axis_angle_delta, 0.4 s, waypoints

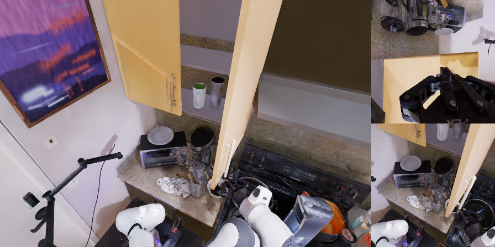R 230 -346 623, 63 70 -34, -75 66 0, 0. Camera -270 -412 1354, 67 36 -66, 47 -88 0

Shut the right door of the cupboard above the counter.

position: 0.0 2.3 0.0; rotation: 0.09 0.03 -1.00 0.5; gripper: 0.0
